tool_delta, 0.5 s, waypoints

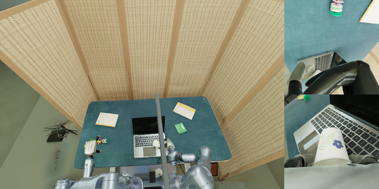R 141 1220 407, -80 58 17, 45 39 80, 63, tips -13 85 125, -29 140 145, -33 74 91, -46 78 77, -59 77 63. L -359 1077 369, 52 73 44, -20 -40 90, 96, tips 8 79 128, 13 166 132, 34 86 85, 42 90 62, 55 91 47. Camera 1272, -2 78 63, 100 2 0

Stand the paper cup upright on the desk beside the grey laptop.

R533482474500500500496t500500500
